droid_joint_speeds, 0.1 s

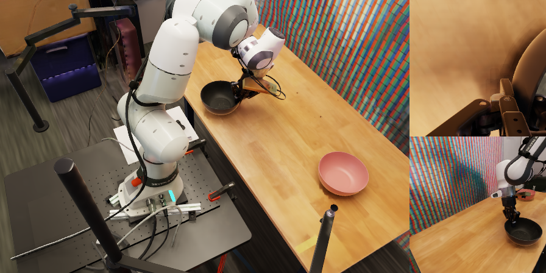R joints 15 24 10 -125 12 135 -54, 425 250 36, -30 10 -95, -89 33 32, 6. Camera -118 -618 1079, 25 56 -79, 91 -41 0

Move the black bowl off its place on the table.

[0.00, 0.00, 0.00, 0.00, 0.00, 0.00, 0.00, 1.00]
